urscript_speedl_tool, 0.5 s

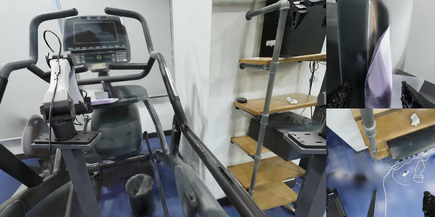R 527 -48 625, 8 87 49, 99 -1 -14, 94. L -516 298 978, -21 20 96, -5 -98 19, 52. Camera 345, -2 35 94, 100 7 0

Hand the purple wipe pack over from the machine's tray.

speedl(in_tool([0.000, 0.000, 0.000, 0.00, 0.00, 0.00]), a=5) # right
rq_move(0) # right
speedl(in_tool([-0.001, 0.003, 0.000, -0.01, 0.00, 0.00]), a=5) # left
rq_move(255) # left
